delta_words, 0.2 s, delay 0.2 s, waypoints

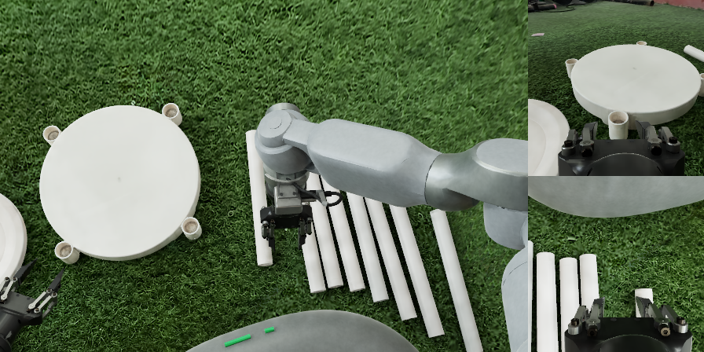R 43 1184 246, 3 93 -37, -100 0 -8, 44. L -402 1175 206, 25 53 81, 95 1 -30, 54. Camera 1248, 0 95 31, 100 0 0

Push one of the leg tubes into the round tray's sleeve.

R left 18 up 3 away 28 tipaway 0 close 1 L right 7 down 25 away 11 tipaway 0
